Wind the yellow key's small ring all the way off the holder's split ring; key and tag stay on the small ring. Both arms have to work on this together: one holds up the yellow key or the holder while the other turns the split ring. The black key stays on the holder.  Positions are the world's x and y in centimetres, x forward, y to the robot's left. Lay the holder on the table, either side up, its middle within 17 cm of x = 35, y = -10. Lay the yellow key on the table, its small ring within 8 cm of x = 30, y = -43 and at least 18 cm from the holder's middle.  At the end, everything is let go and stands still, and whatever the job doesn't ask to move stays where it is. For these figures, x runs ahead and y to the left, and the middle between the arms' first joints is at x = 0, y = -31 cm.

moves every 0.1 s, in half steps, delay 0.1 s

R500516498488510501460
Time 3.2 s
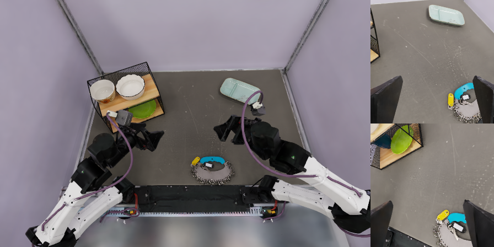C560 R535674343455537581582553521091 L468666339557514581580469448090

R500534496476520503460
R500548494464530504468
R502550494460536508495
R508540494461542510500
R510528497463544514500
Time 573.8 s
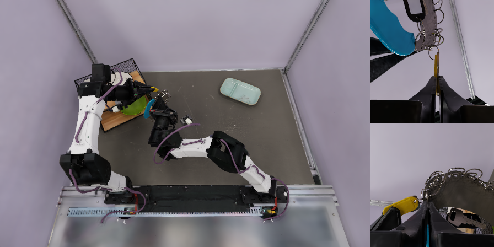C560 R473670377524492597509599506002 L466660378572557539472473592004

R493488514516494529499 L504480502514490537497
R495486516516494529499 L504480502516490537497
R495486516516494529499 L502480502516490537497
R493484516516494529499 L500476502516488537497
R493480516518492529499 L500474500516486537497
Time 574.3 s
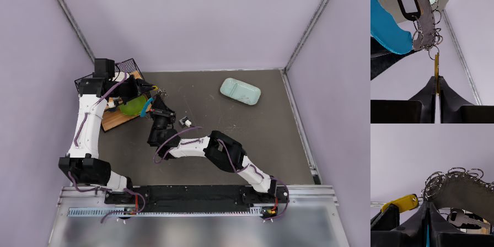C560 R471669378523490597494599512002 L466659379557568546474462589004

R495480516518492529499 L500474500516486537497
R495482516516492529499 L500478500516484535497
R493482516517490527499 L498478500516484533497
R495484514515492523499 L496480500513484527497
R495480512515492519499 L494478498513486523497
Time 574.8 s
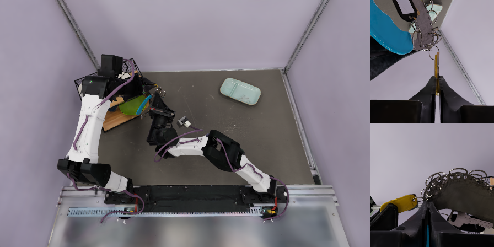C560 R470668380522487597478596518002 L467657380540574554478451584004

R495482510513492513499 L494480496509488517497
R497484510511494511499 L496482496507492510497
R500484508510496507499 L498480496508494506497
R502484508508496504499 L498482496506496504497
R502484508508498504499 L500482494506498502497
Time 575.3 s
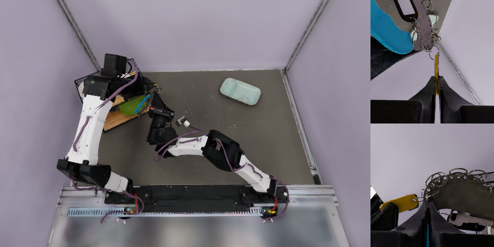C560 R469668380521486597472594520002 L466657380532576557479447582004

R502486508508498504499 L500482494506498502497
R504488508506498502499 L502486496
R504490506 L502488496
R504494502 L502492496
R504498500 L500496496
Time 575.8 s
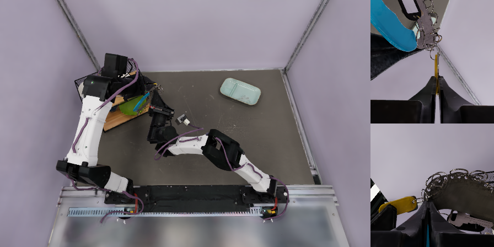C560 R469666381519483597471593522002 L466655380529575559478445581004

R504500498 L502498496
R504500498
R506502500
R506504500
R506502500
R504504500
R504502500
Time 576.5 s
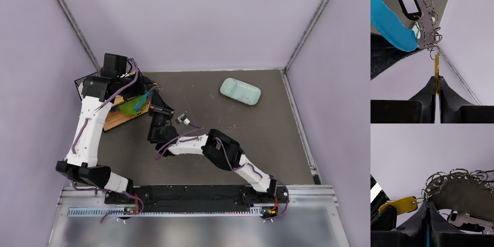C560 R468666381519482597470593523002 L466654379529575559478445580004

R504502500
R504502500
R504506500 L500504502
R504510500496504498499 L502508504498502496497
R504522502492506494499 L502520508496502492497
R506534502490508491499 L501532510495504488497
R504554502489508483499 L503552512491506481497
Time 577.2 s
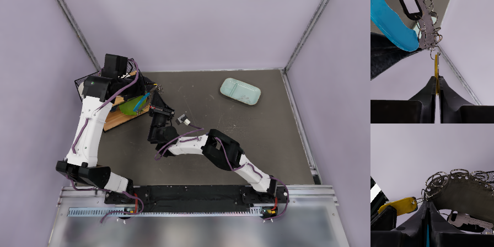C560 R469667381520483597471593522002 L467656379530575558478446581004

R500568504487508479499 L499566518487508475497
R498584504485508475499 L499580522486508471497
R496594506485508473499 L497588526484508469497
R494600504484506471499 L496592528484510469497
R494600504484506471499 L499590526486510467497
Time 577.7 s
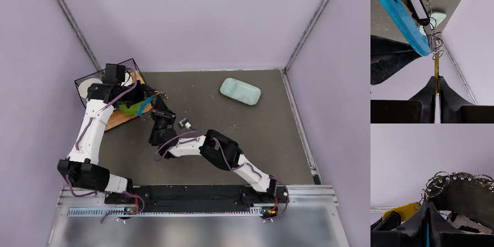C560 R471679382524490597484598514002 L466669380542575550474457586004

R494596504484506471499 L499586526486510467497
R492598506484506471499 L498590528486508469497
R492590506485504473499 L498582528487508473497
R492582506487502475499 L499574524489506475497
R494566500491500479499 L503556518493506482497
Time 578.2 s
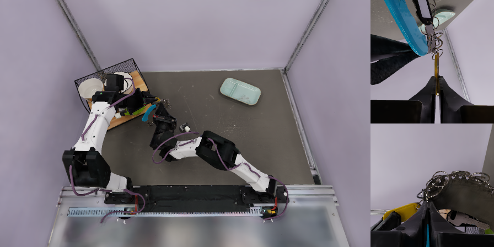C560 R472692383527495596498600506002 L465683382556571542470470590004

R496554496493498486499 L507546510497506486497
R505550486494496492499 L516540501502508492497
R513546479496496494499 L525542491504510496497
R526536471496496498499 L537534482512512501497
R534520466 L543518478520514503497
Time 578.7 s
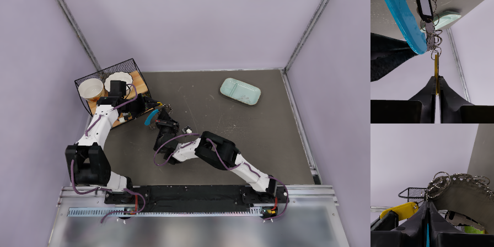C560 R474701382525496597506600503002 L467692381560570539471473592004

R540510460498496504499 L545510474526514505497
R540506456500496506499 L545506474528512506497
R542512456500496508499 L546514472528512506497
R542518458500496508499 L545520474528512508497
R540522458500496508499 L543524476526510507497
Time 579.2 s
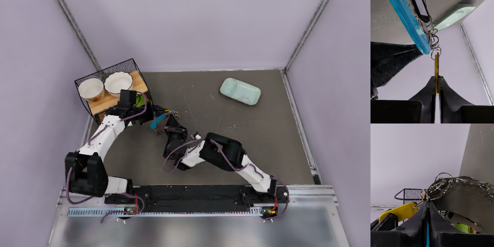C560 R483705375522497597506600502002 L476696374560568542481461590004

R538522462500496506499 L541524480524510507497
R526514471500498506499 L527516491520506505497
R521512475500498506499 L522514495518504503497
R517510479500500506499 L518514497516504503497
R517512477 L520516493514504503497
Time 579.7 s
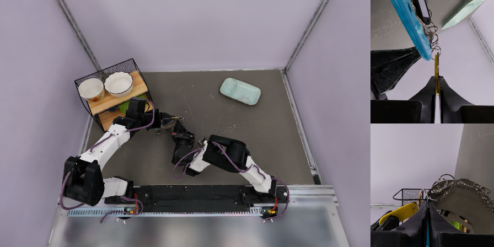C560 R490709370519498598504600501002 L483700368560566545489451587004

R511508481 L514510499512502503497
R509508480 L512510501512502503497
R507508482500500502499 L510512503510502501497
R509510480 L510514501510502501497
R509512482 L510514501510502503497
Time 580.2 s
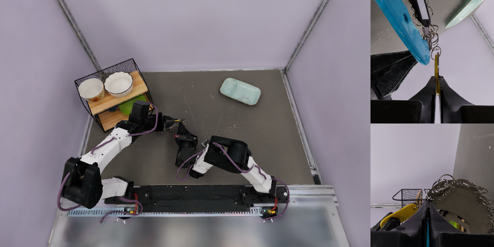C560 R493711368518499598503600501002 L486702366560565546492447584004

R507510482 L510512501510502503497
R507510482502500502499 L508512502510502503497
R505506484 L506510504508500500497
R503504488 L502506506508500500497
R499500490 L500504508506500500497
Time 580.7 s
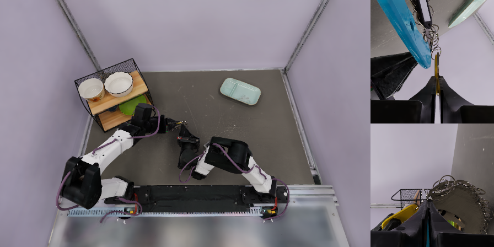C560 R495713367518499598502600500002 L488704365561564547494445583004

R497500490 L500502508506500500497
R495500490 L500502508
R495500490 L500502508
R498500492 L500502508
R498500494 L500504506
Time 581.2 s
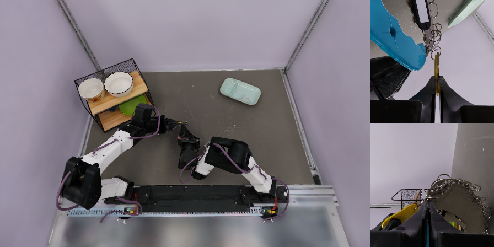C560 R495713367518499598502600500002 L488704365561564547494444583004

R498500494 L500504504
L500504504
L500502502
hold
hold
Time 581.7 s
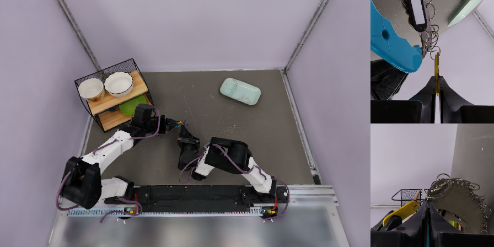C560 R495713366519500598502600500002 L488704365561563548495443582004

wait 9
R498498500500500500499 L502498504
L504496506
L506492508
L507488510
R496496500502498502514 L506484508
R496496500502498502508 L506482506
R496498500500498502506 L504482504
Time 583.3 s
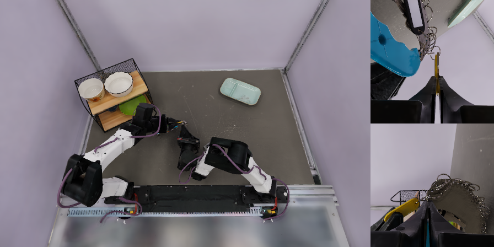C560 R495713366519500598502600499007 L489704366561563548495443582004

R496498498 L502484502
R498500496502496502500 L502484500
R498502492502494502500 L502486498
R501504486502490502500 L502486496
R503506480502486502500 L502486494
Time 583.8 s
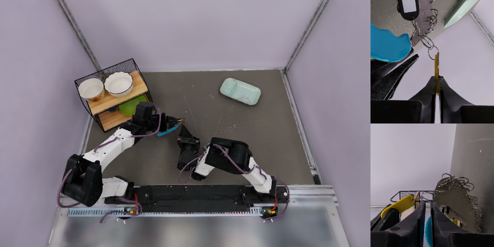C560 R495713366520500598502600499009 L489703368560562550494441581004

R508506472502480502500 L502486494
R508502470502478502500 L502486492
R507496480500474498500 L502488492
R509494490498472492500 L502488492
R512494501495468482500 L502490492498504500497
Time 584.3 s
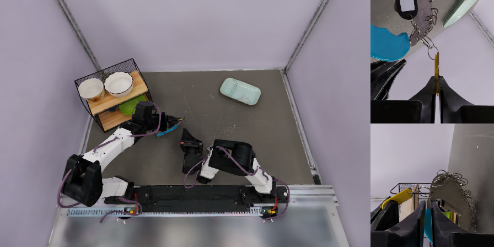C560 R497713361511500599504600499009 L489702368560562550494441581004

R514498507494464472500 L502490492
R519504513492460462500 L502490492502508498497
R521510515492458458500 L502490494506512498497
R517516511493456452500 L502492494512516499497
R514520507493454448500 L502492496514518499497
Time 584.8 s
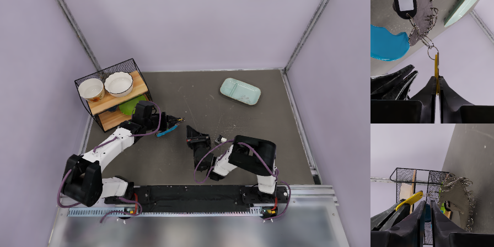C560 R502707363493502600517599499009 L489702368560563549496440580004

R512524503495454446500 L502494498518520499497
R514526501497454446500 L504494498520522497497
R514528499499454446500 L504496500522524497497
R512530499499452444500 L504502498522524497497
R512528497501452446500 L504506496522526497497
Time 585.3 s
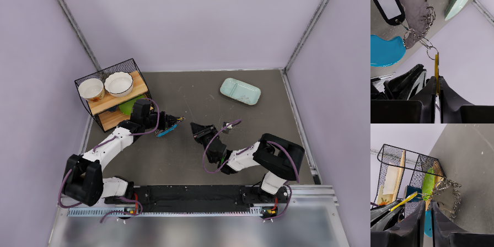C560 R506705365472507596540591505009 L489700368564558550503433574004

R510530495503452446500 L504508494522528497497
R511534491503452446500 L504510494524528497497
R511538489505452446500 L504508494524530497497
R509534488507452446500 L504508492524530497497
R509528488509452450500 L504506492524530497497
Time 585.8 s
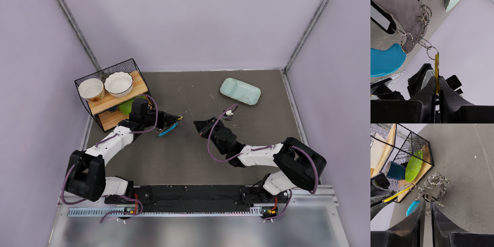C560 R509704367454514587560577519009 L489700369570552548512425565004

R505524490513452453500 L504504492524528497497
R500512492514452457500 L504504492524528497497
R494504496518452459500 L502502492524526497497
R494496498522452461500 L502502492522526497497
R494496498524452463500 L502502492520524497497
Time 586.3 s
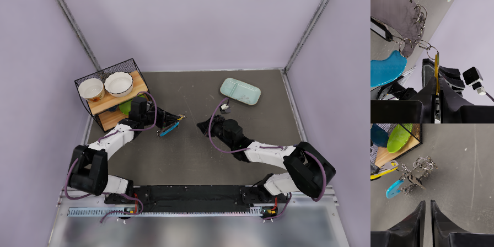C560 R512707366437526574572556542009 L489701370576547545520417552004

R496498496524454463500 L502502494520524497497
R494498496526454465500 L502498494518520497497
R492496496528454465500 L502496496516518497497
R494496500530454468500 L502492496514514497497
R494496500532454470500 L502492498510512495497
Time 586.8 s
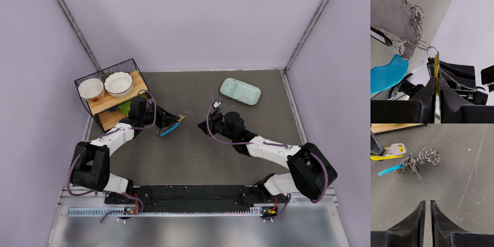C560 R512707365428532562569536563009 L489702370579544542524414545004

R496498502532462470500 L500492498508510494497
R496502502532468470500 L500492498508508494497
R496502502529476474500 L500492498506508496497
R496500504527482475500 L502494498504506496497
R494496506523486483500 L502496498502506498497
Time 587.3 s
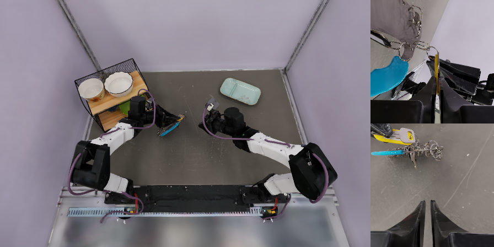C560 R512708365424537553561513578009 L489701370581542541525412541004

R492492508519490489500
R491488510514494495500
R493488510512498499500
R493486510510498501500
R493486510508498502500
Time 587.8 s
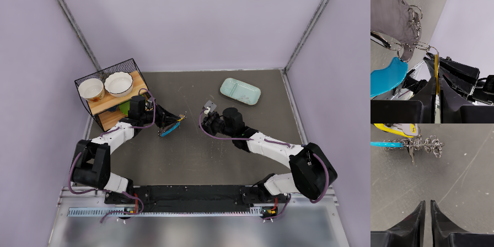C560 R513709365424540552558503582009 L490701369583541539525412539004

R493486510508500502500
R493486510506500504500
R494488508
R494492506
R496496504
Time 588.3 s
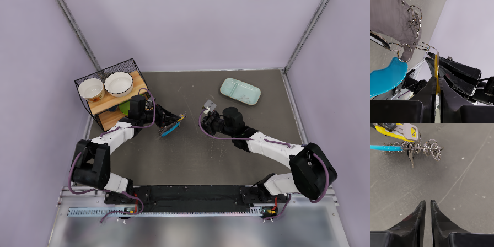C560 R512707366424538553557501582009 L490700369583540539525411539004

hold
R498504500
R500506498
R500508498
R500508498
R500508498
R500506498
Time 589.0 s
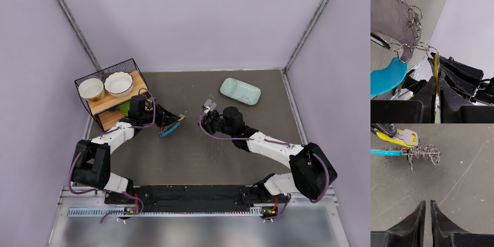C560 R512706366423536553557500582009 L490700369583541539525411539004

R500504498
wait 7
R496502500498500498500
R492502502496500496500
R476500507492502492500
R465500514489504485500
R459500518487506481500
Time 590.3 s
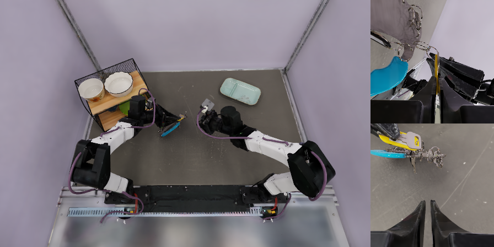C560 R509706367423538552556501583009 L490701369583541539525412540004

R467508516485508479500
R481516511485508481500
R492520508485510481500
R496520506487508483500
R494516504489508485500
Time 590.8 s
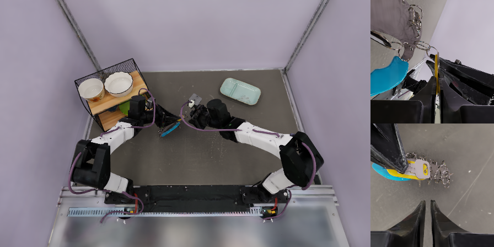C560 R500705369427546550556501583009 L489701369582541539525412540004

R494512506491506487500
R496510506491506487500
R500508504493506490500
R500508504492506492500
R500508502492506492500
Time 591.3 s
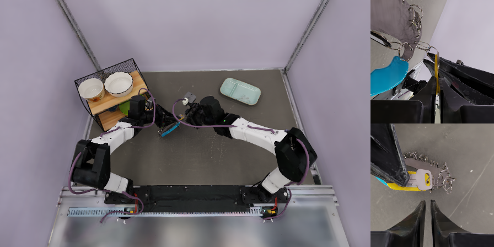C560 R497705371430551549557501582009 L489701369582541539525412540004

R502508502494506492500
R504506500494504494500
R508506498496504496500
R508506500496504496500
R508504502
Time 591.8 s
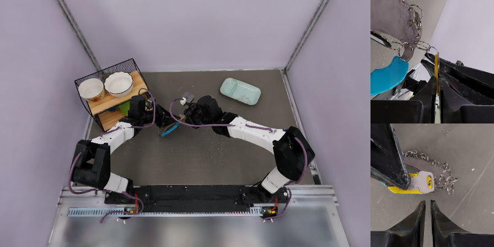C560 R496706370431554548558501581009 L489701369582541539525412540004

R508504502
R506504502
R506502502
R504502502
hold
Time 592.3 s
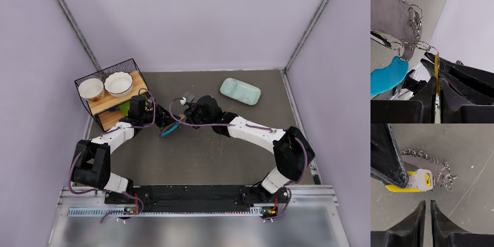C560 R497706370432555549559501581009 L489701369582541539525412540004

hold
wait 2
R498500506492502504500
R495500510484504505500
R491502512476504507500
R495506512472504506500
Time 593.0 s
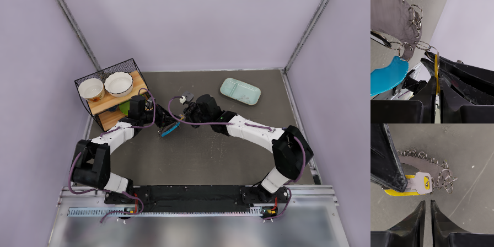C560 R496706372433556548560504580009 L489701369582541539525412540004

R496512506474502507500
R496516498478500505500
R492516494486498503500
R490512495490496501500
R490508499494496502500
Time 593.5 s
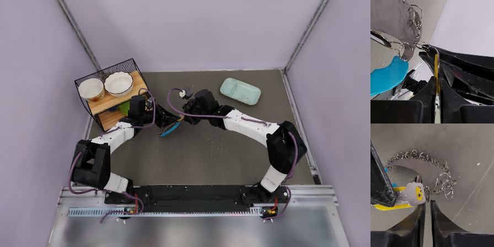C560 R495708374434561544563514576009 L489701370582541539525412540004

R490504499496496504500
R490502499498496504500
R492498498500496506500 L502500496
R492496498500496506500
R492496498500496506500 L502500496
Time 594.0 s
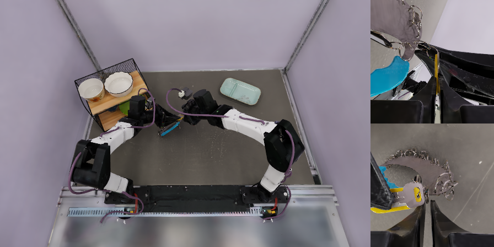C560 R495709374434562543563514576009 L489701370582541540525412540004

R492494498500496506500
R492496498500496506500
R494496500
R494496500
R494496500
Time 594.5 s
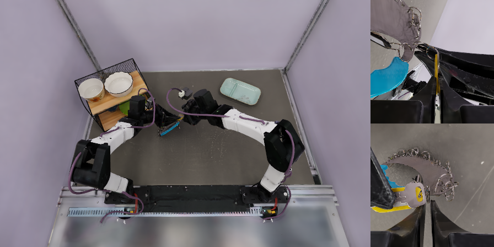C560 R494709374433562542562516577008 L489701370582541540525412540004

R496496502
R496496502
R496498502
R498498502
R498498502
